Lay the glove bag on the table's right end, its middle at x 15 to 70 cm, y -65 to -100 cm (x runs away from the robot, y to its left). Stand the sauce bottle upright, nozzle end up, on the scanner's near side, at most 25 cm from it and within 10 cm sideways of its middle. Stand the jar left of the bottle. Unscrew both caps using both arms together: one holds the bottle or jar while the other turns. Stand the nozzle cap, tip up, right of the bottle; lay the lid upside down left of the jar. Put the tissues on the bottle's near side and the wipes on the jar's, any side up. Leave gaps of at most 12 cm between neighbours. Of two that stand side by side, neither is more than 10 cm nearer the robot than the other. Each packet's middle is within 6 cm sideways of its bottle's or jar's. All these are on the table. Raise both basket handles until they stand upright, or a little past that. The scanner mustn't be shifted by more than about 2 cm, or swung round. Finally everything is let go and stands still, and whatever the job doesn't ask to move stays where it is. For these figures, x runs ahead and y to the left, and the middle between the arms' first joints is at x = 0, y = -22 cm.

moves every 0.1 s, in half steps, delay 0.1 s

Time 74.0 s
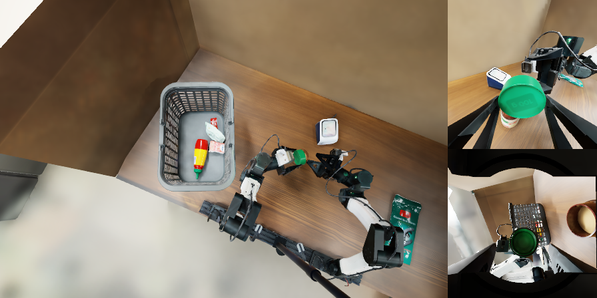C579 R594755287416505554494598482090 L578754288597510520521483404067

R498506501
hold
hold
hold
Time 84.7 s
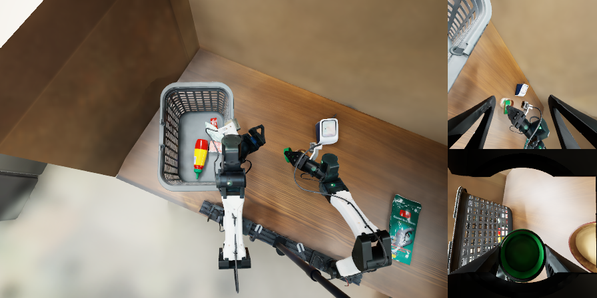C579 R572768294436552557560580494068 L524712306545552572555420524082

R485508511512500470490 L443492505475456485500
R487512510510500469490 L442496503475456485500
R487516510510500469490 L444500502475456485500
R489522510508500470490 L444504502473456486500
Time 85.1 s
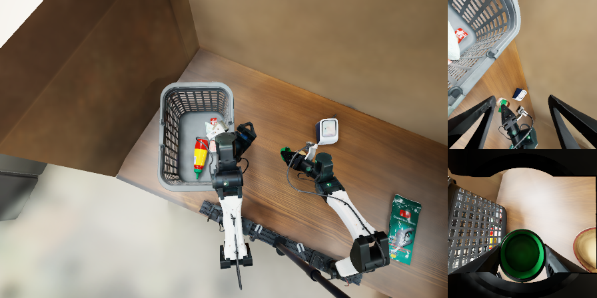C579 R569768295443558559571571498068 L515711306533560573541421546082

R489530510507500468490 L445506501473456486500
R489536510505500469490 L446510503473454486500
R489542510504502467490 L445512501474454488500
R491550509502502468490 L445518501474454488500
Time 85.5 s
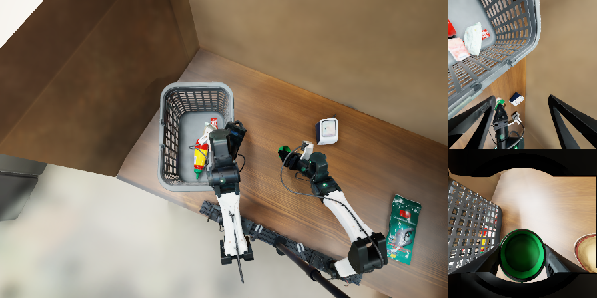C579 R567767296452562562580560502068 L507712305522569568523428566082

R493558508500502467490 L445522500474454488500
R493560508500502467490 L446528499474454488500
R493558508500502467490 L448532498473454489500
R493558508500500467490 L450538497473456489500
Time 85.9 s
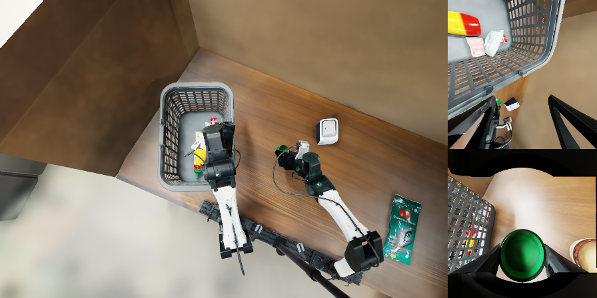C579 R565770297461566564588548504068 L499716304513578561502439579082

R494558507500500467490 L448544498473456489500
R494558507502502466490 L449552495471456490500
R494558505501502464490 L451556494471456490500
R495558504499502465490 L454564491471456490500
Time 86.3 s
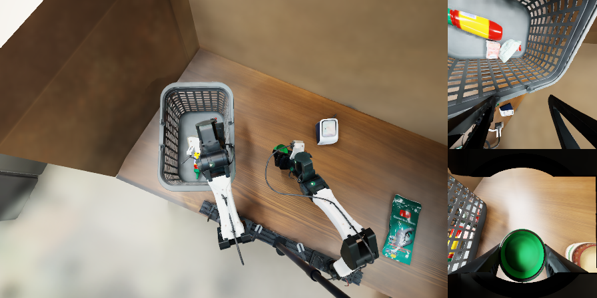C579 R564773298471569566594534505068 L492723304506587549480453586082

R496556506499502465490 L455570488469456490500
R499556507502502466490 L457582483468458489500
R499556507502502466490 L459594479465458488500
R499554503499502474490 L471580481472470491500
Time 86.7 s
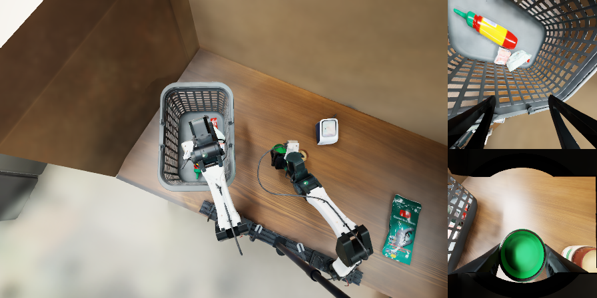C579 R563776299482571568598520506068 L485732303502593537459466585082

R501560502498502477490 L475582479472472491500
R500568500498502477490 L474586477473470490500
R498568501497502479490 L476582478473472490500
R496572500498500481490 L476588478474472492500
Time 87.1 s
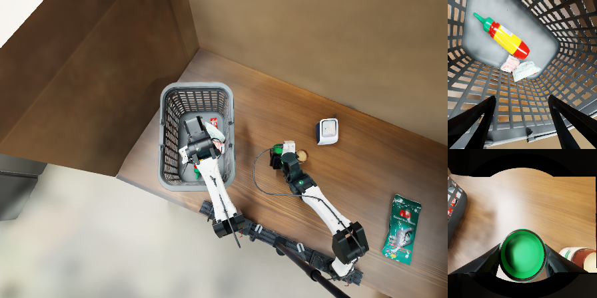C579 R563781300489572568599510506068 L481742301502597526446479582082

R495570503500500482490 L475592476476470491500
R496568502499502483490 L476588474476472491500
R498572496496502486490 L477588471476472491500
R498566496498502490490 L481582474480474494500
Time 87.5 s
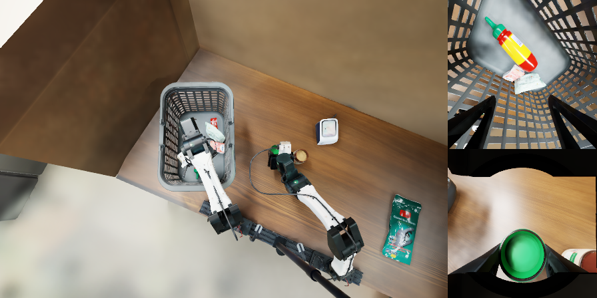C579 R562786300493572569600503506068 L477753299503598517434489575082

R499560498497500493490 L485578474480476494500
R498560492495500494490 L488568475482478495500
R499560489494500492490 L492554477485484496500
R499562489495502494490 L494548478488486497500
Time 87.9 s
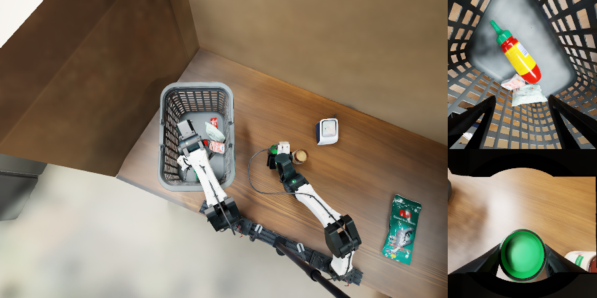C579 R562788302494571570600503506068 L474761297504599512426495568082

R501564488493502494490 L495546480488488497500
R500566487493500494490 L497546479488490497500
R501566484493500494490 L497546479488490497500
R501566484490500494490 L497544479488492499500
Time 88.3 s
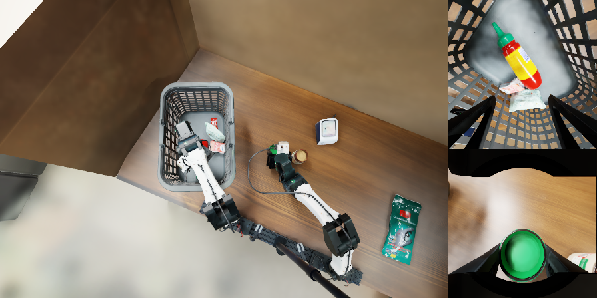C579 R562789303493569572600503506068 L473764296505599510423497564082

R504572480489500492490 L497542479488492499500
R504574480490500494490 L499542478488492497500
R504568480490500494490 L500538480490494498500
R503562479490502494490 L502532481490496498500
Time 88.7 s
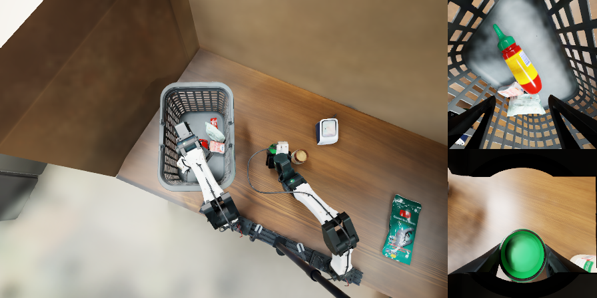C579 R562790303493569572600503506068 L472767295505600509421498561082

R505562478490502494490 L505528482490498498500
R505562478490502494490 L506526484493498499500
R505564478490500494490 L506526484492498497500
R505556478490500494490 L506524484491498500500
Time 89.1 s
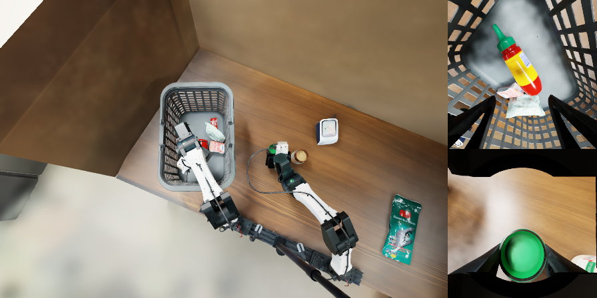C579 R561793302494570571600502506068 L472768295505600508421499561082

R506538484492500497490 L503518488493498499500
R502512495 L501512493
L501508497
L501502497
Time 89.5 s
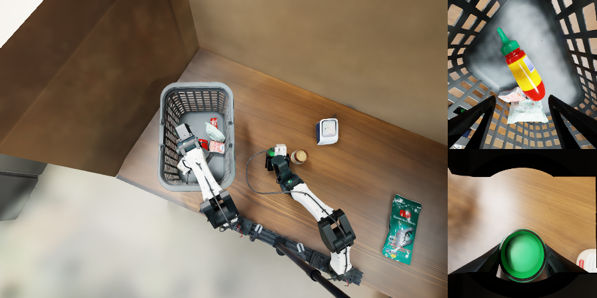C579 R562798300495573569600500507068 L473770293505600505420501560082

L500500500
hold
hold
hold
L489522501500496500513
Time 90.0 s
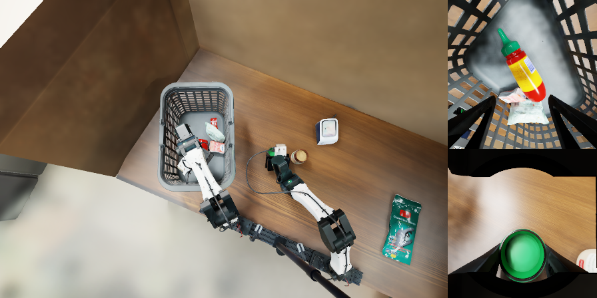C579 R562798300495573569600500507068 L473770293505600505420502560082

L478546501500492500513
L480562496497492499511
L488562493496492497506
L496554495
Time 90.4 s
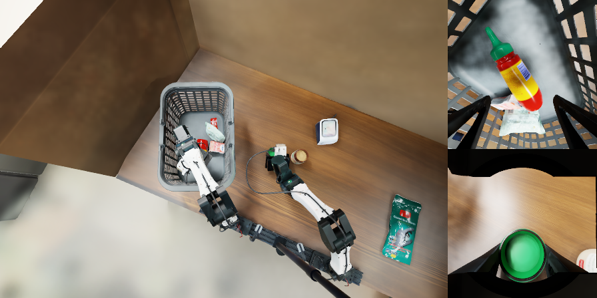C579 R562798300495573569600500507068 L469779294504600506418500557100

L501552497
L504552498
L505546497
L505536497
